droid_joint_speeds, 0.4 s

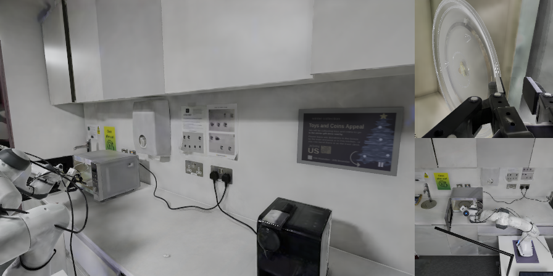R joints 104 58 -51 -80 -17 147 -5, 727 -416 69, 12 -81 -58, -7 57 -82, 26. Camera -759 83 554, 63 -77 -13, -78 -63 -1

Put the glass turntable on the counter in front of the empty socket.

[0.01, 0.00, 0.00, 0.00, 0.01, 0.00, -0.01, 0.70]
